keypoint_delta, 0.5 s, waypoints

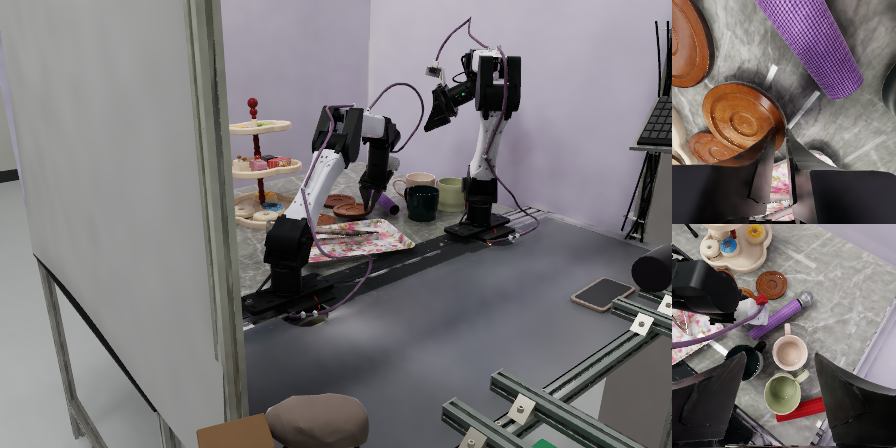R 267 326 1646, -85 47 25, 28 0 96, 87. L 97 544 1544, -4 94 34, 92 17 -36, 11. Camera 583, 0 36 93, 100 0 0

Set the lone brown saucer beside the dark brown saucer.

R500500500499500496501500504 L498508500490499505510502497
